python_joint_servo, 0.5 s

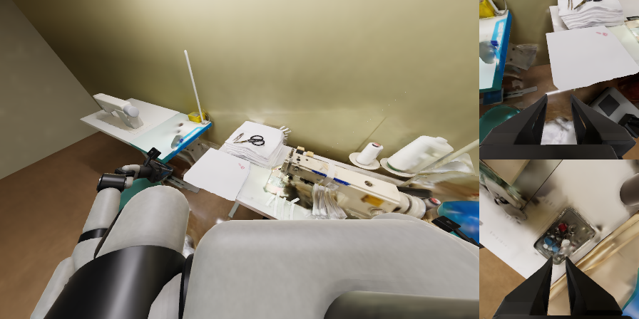R joints 46 45 67 -93 -11 19 -83, 151 -637 67, 25 9 -96, 28 -96 -1, 22. L joints 21 47 35 -107 11 25 -67, 475 433 148, 58 -44 -68, -61 -79 -1, 39. Torso joints 693. Base. Camera 63 61 669, 68 2 -74, 0 -100 -2
right.servo_j([0.806, 0.781, 1.167, -1.617, -0.191, 0.331, -1.447])
right.gripper.move(0.022)
left.servo_j([0.369, 0.823, 0.618, -1.874, 0.190, 0.435, -1.166])
left.gripper.move(0.039)
torso.move(0.693)
base.move(0.000, 0.000, 0.000)

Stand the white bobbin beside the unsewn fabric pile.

right.servo_j([0.697, 0.797, 1.020, -1.578, -0.305, 0.520, -1.376])
right.gripper.move(0.023)
left.gripper.move(0.040)
